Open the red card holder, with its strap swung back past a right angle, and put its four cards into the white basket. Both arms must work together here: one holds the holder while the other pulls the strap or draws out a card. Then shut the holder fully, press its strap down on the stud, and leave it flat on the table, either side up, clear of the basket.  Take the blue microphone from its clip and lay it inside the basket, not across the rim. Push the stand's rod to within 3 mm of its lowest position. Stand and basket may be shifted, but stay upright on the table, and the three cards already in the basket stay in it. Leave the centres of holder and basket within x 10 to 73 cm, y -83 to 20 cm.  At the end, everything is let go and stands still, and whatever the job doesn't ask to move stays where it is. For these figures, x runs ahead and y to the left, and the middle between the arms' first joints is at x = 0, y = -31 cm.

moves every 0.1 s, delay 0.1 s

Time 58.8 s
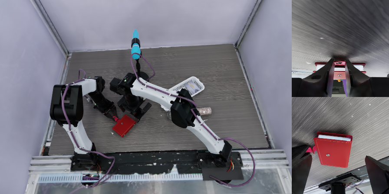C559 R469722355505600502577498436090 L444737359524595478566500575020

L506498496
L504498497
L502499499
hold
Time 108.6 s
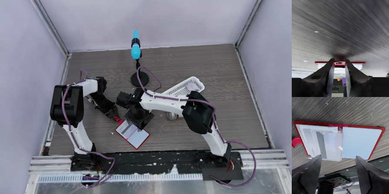C559 R474725342491599510577513437054 L446737358525594478566500575020

R488489502520500527483
R484488504521500528491
R482488504521501528488
R482487505522501529493
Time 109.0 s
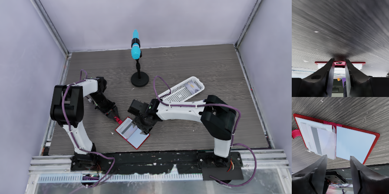C559 R478726338473593524574536443036 L446737358525594478566500575020

R482487504521502529489
R482485504521502529493
R481482505521502529489
R480480505521502529493
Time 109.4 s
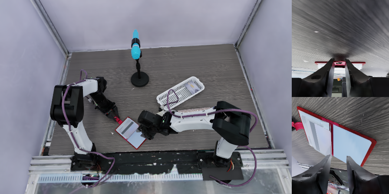C559 R479729335456582537565558451024 L446737358525594478566500575020

R482479506520503528491
R482478505519503527495
R481483508516503524500
R480489510514502521500
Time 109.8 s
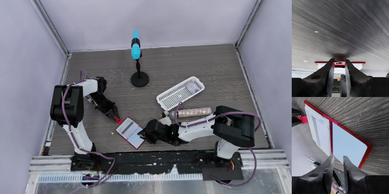C559 R479731333443567548554574460015 L446737358525594478566500575020

R480496512511502516500
R484505511509501512500
R486503509507501509500
R486499508506500508500
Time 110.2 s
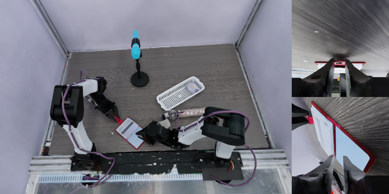C559 R476734335438558552546581464015 L446737358525594478566500575020

R488495507505500506500
R491495506504500505500
R493495504504500503500
R494496504504500503500
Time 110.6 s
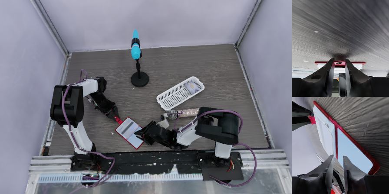C559 R475733336436555553543583465015 L446737358525594478566500575020

R495498503503500502500
R495498504503500502500
R496499503
R497498502
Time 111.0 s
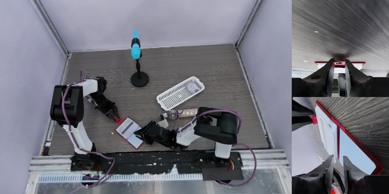C559 R474734336435554554542584466015 L446737358525594478566500575020

R497497502
R498497501
hold
hold
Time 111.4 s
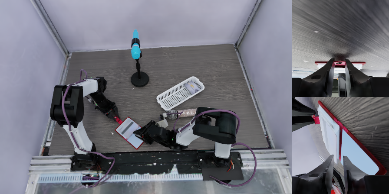C559 R474733337434552554541585468015 L446737358525594478566500575020

hold
R497501502
R495502504
R494501504
R492500505
R492499506
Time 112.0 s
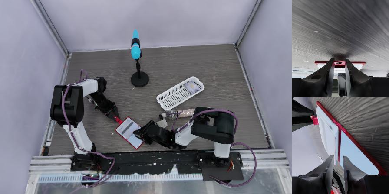C559 R472734337435553554542585468015 L446737358525594478566500575020

R494500505
R494500506
R495501507
R495501506
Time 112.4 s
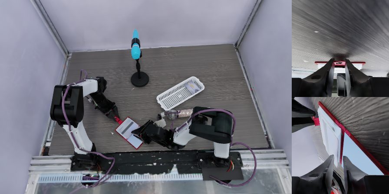C559 R471734338435552555541585468015 L446737358525594478566500575020

R496501504
R498501502
hold
hold
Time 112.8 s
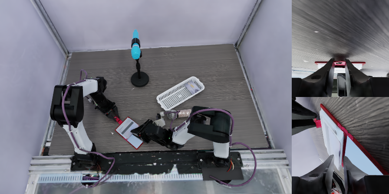C559 R470734339435552555541585468015 L446737358525594478566500575020

hold
hold
R500501500499500500495
R500501499499500500495
R500501499500500500494
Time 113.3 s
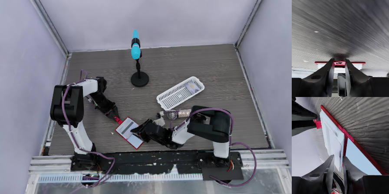C559 R470734339434552555541585468010 L446737358525594478566500575020

hold
hold
hold
hold
